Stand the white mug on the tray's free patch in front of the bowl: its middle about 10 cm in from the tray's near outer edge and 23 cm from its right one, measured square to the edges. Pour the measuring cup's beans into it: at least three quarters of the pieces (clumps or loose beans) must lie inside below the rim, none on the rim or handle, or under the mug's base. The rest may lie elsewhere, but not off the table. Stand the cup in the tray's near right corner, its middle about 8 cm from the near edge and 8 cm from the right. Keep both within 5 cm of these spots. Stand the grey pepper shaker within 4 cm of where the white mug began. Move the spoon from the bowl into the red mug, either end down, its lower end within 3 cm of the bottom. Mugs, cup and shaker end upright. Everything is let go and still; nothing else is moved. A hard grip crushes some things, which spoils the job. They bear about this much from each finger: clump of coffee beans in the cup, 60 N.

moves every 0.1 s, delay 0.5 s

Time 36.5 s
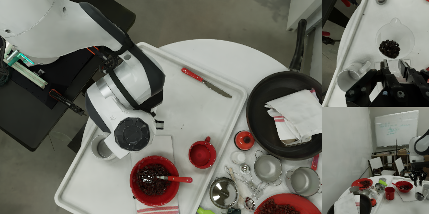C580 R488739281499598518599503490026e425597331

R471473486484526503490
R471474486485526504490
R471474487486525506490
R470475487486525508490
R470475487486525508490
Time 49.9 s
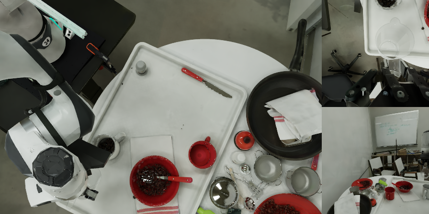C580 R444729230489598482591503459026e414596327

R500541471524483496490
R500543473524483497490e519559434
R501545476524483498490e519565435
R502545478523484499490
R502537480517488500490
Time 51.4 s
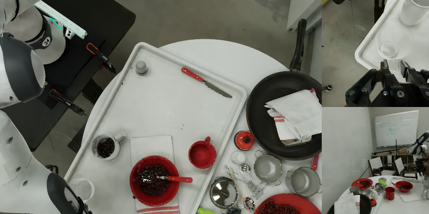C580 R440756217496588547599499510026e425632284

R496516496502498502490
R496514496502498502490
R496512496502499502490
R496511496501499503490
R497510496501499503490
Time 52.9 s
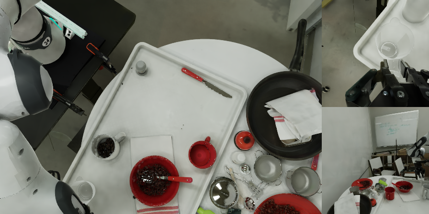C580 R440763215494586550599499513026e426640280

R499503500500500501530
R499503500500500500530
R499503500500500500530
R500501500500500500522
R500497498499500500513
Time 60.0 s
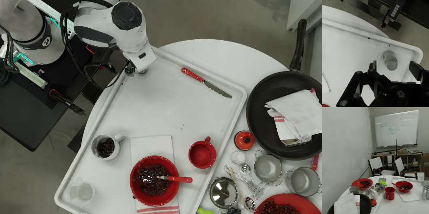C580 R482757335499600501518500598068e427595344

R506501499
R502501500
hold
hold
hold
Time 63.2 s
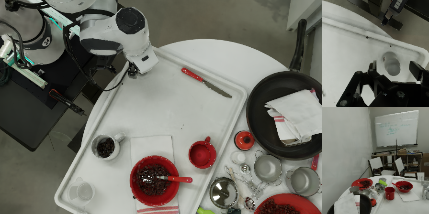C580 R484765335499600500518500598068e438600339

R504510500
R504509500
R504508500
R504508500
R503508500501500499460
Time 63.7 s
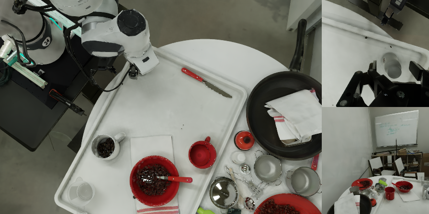C580 R484768335499600500518500598068e442602339

R502506500501500500460
R501504500500500500460
R501501500500500500460
R500499500500500500460
R500498500500500500463
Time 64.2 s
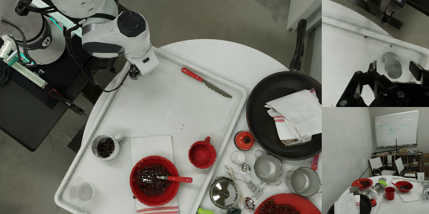C580 R485769335499600500518500598066e443603338

R499498500500500500465
R499498500500500500465
R499499500500500500465
hold
hold
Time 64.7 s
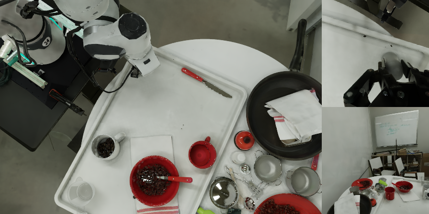C580 R485770335500600501518499598035e445605337

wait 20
R509483496
R517467491
R529466483
R538472475
R543482474
R536493483
R538501485
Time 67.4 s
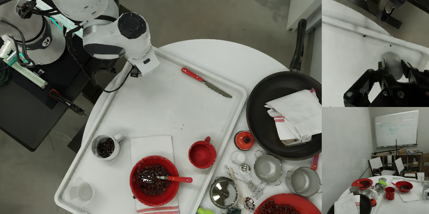C580 R486769335500600502518499598035e444604337

R540506485502499502490
R546509483503499502490
R540511486503499502490
R541513485503499501490
R543513484503499502490
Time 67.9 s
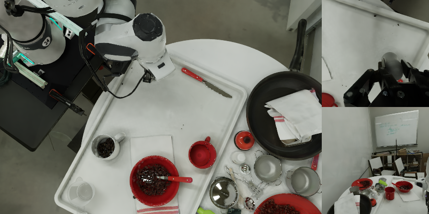C580 R497759326501600499519501598035e436600336

R546513481503499502490
R540513484503499502490
R541514483503499502490
R542515482503499502490
R546515480503498502490
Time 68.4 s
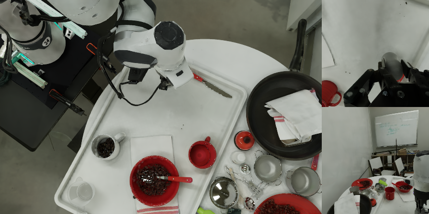C580 R510757320501600498519501598035e441603333

R539515484503498501490
R540517483503499501490
R542518482503499502490
R546518480503499502490
R540518485503499502490
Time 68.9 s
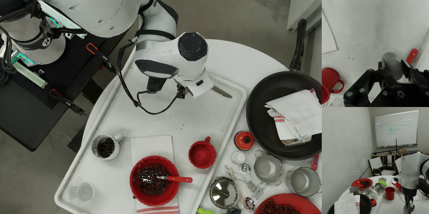C580 R523757313501600498519501598035e446607329

R539522486503499502490
R537525487503499502490
R535526488503498502490
R527525493503498502490
R522528496503498502490
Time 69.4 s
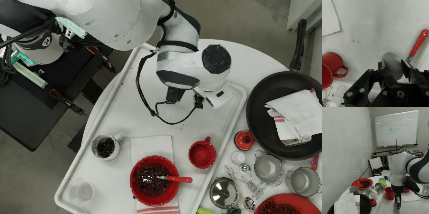C580 R537757305501600498519501598035e452613324

R517529498502498502490
R515530499502499502490
R512526501502498502490
R509526502502498502490
R506526503501498502490
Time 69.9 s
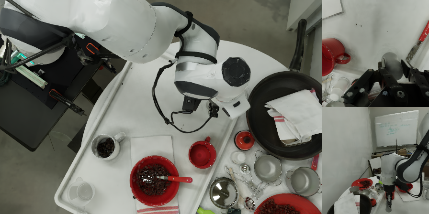C580 R547759299501600499519501598035e458620320

R505526504501498502490
R504526504
R505525504
R505524503
R505524503
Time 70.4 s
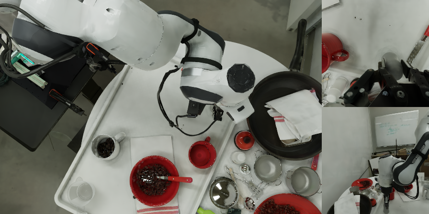C580 R551763298502600500519500598035e461625319

R505522503
R505520503
R505519502
R505518502
R505516503
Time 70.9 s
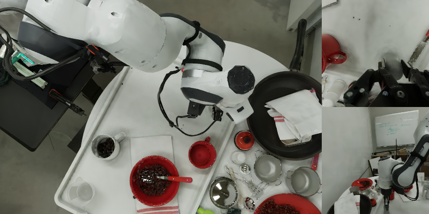C580 R550766298500600500519499598035e462627318

R504512503
R503506502
R501504501
R499504501
R498504501
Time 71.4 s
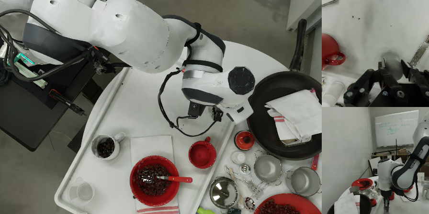C580 R551769298500600500518500598035e464628318

R498504501
R498504501
R498504501501501500531
R498504501501501500531
R498504501501500500531
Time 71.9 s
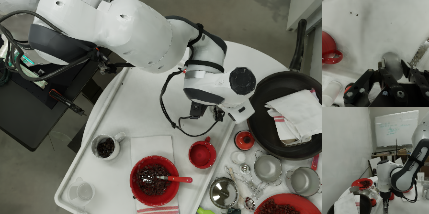C580 R552770298500600500517500599035e465630319

R499502501500500500522
R500497500500500500514
R501494499500500500506
R501494499
R499495500
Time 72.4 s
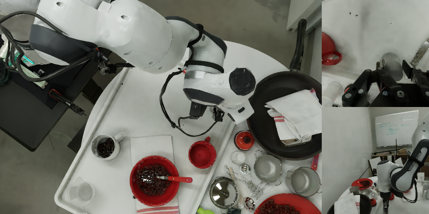C580 R552772299500600501518499598047e465631319

R497496501
R496497501
R496497501
R496497501
R496497501
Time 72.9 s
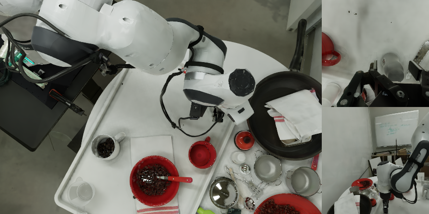C580 R552772298500600501518499598065e466631318

R496478500500500502500
R496460499501500503500
R492444489501499505500
R489435480501498506500
R485445470501498507494
R484458464502498506494
R485473463502498506500
R486485460502498505500
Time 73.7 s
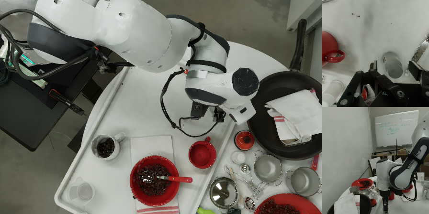C580 R552767298498600501517499598065e464628319

R487491459502498505500
R488494457502498505500
R488497455501498505493
R489500452501498505493
R489503451500498506495
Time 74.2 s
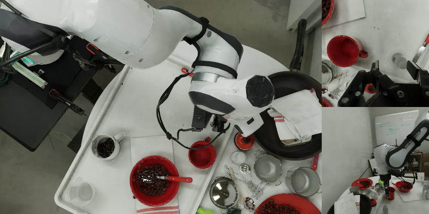C580 R545747286489599502515500599059e457620319

R489507449500498506500
R490509448499498506500
R490511447499498506500
R489512445498497506500
R489513445498497506500
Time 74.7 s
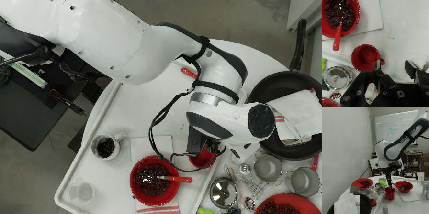C580 R537742272482598504512498599052e454621315

R490513448498498506500
R494513458498498505500
R497518465498498505500
R499521470498498505500
R499522473497498504500
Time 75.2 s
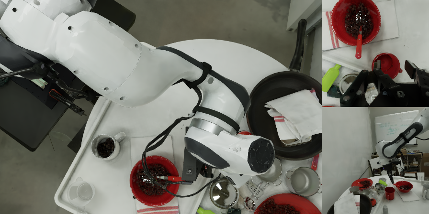C580 R530741256475597506510497599052e455625309

R500522475497499504500
R499520477497499503500
R499518478497499503500
R499516479497499503500
R499515480497499503500
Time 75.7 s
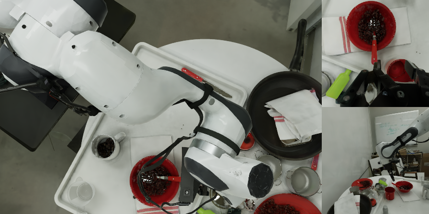C580 R526743245470595506508496600052e457632305

R499516480497499503500
R500515481497499502500
R500513483497499502500
R500512485497499502500
R500510487497499502500
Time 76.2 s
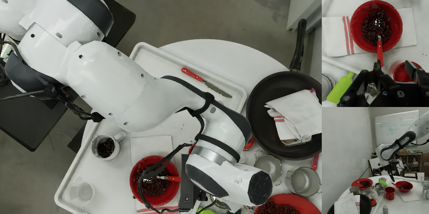C580 R525747242468594506508496600052e458636303

R501509487497499502500
R501509488497500502500
R501509490497500501500
R501507493
R501504496
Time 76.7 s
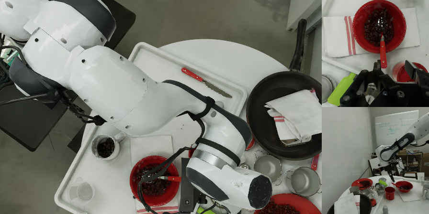C580 R525749240467594506507496600052e459639302

R502501498
hold
R501498501
hold
hold
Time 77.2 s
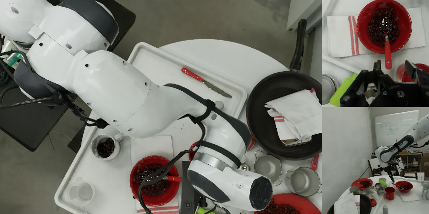C580 R524751237465594504506498600052e460641301

hold
hold
hold
hold
hold
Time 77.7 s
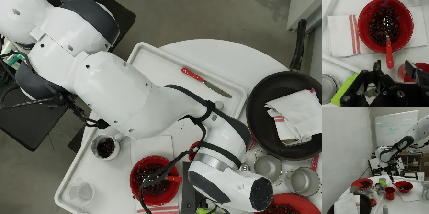C580 R525751236465594504507499600052e460642301

R498499501
R498499501
R497499501
R498499501
R498499500
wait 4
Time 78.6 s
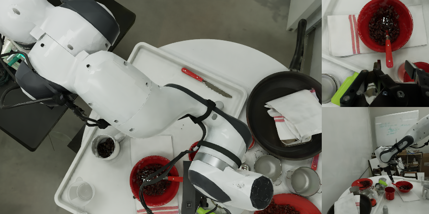C580 R525751237466594503507499600052e460642301

hold
R497510500500500500494
R494517500500499500494
R493521500
R493522499
R495517499
R497515498
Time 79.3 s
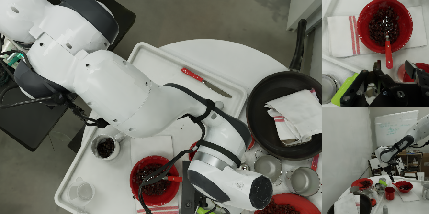C580 R525751237466594503507499600051e460641301

R498514498
R499514498
R499515498
R500513498
R500513497
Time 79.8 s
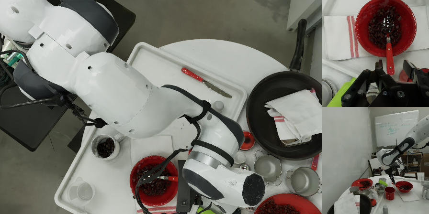C580 R522757237465594502506500600046e460641301

R500513497
R501511497
R502509497
R503507498
R503506498
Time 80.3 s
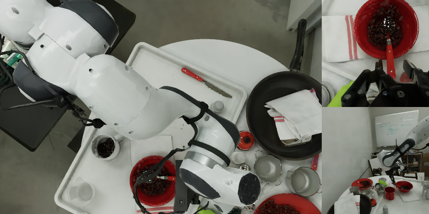C580 R520760237465594502506499600046e460642301

R503506498
R503506498
R503506498501500500460
R503504498501500500460
R504503497500500499460
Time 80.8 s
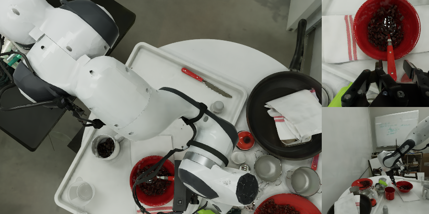C580 R520761237465594502506499600046e460642300

R504501498500500499467
R503499499500500499476
R502499500501500500483
R502499501501500500484
R501500501501500500484
R499500502
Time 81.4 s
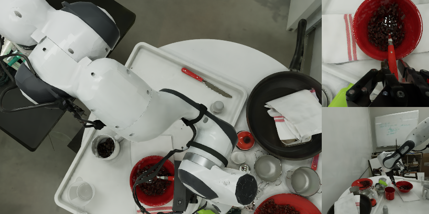C580 R520763237465594503506499600021e460643300

R499500502
R499500502
R499500502
hold
hold
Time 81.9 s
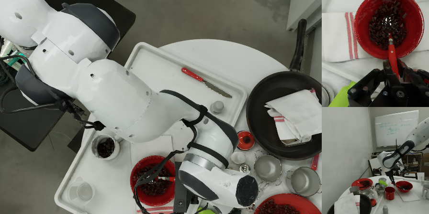C580 R521762236466594502506500600017e460644299

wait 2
R500480500500501499490
R500461500500502498490
R501440501499507492490
R501424503499511487490
R501417507498515483490
R501417511498517481490
R506422516496518481490
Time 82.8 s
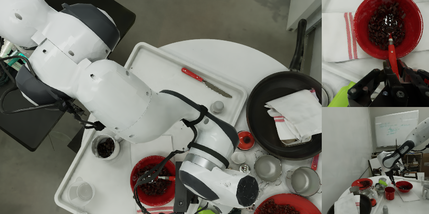C580 R521762236466594503506499600017e459643300

R511427520495519481490
R523438525494519481490
R532446527494519481490
R536464527494517483490
R535479525494515485490
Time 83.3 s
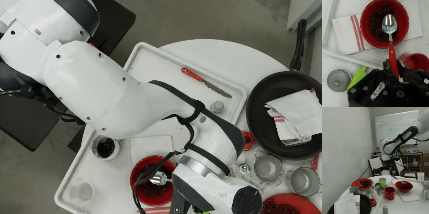C580 R526736234483598504519499598017e452629302

R532490522494513488490
R523496517496511490490
R515503513496510492490
R509507509496509492490
R505509506496508493490
